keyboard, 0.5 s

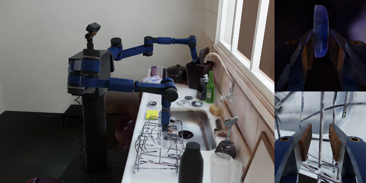R 148 709 1317, 3 94 34, -13 35 -93, 24. L 529 702 2297, 28 92 29, 51 -40 76, 17. Base. Camera 790, 0 34 94, 100 0 0

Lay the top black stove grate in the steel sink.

R> x1 L> d1 f5 s1 x17
